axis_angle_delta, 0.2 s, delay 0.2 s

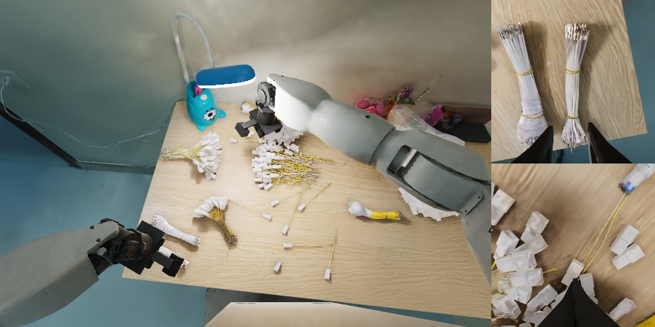R 640 3 44, -4 8 -100, 86 51 1, 0. L 251 301 87, 7 -3 -100, -90 44 -7, 29. Base. Head 0 63. Camera 161 58 762, 45 0 -89, 0 -100 0

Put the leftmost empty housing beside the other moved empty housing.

right position: 1.7 -0.4 1.2; rotation: -0.06 -0.46 -0.88 7.9; gripper: 3.7
left position: 0.0 0.0 0.0; rotation: -0.34 -0.40 -0.85 0.1; gripper: 3.0
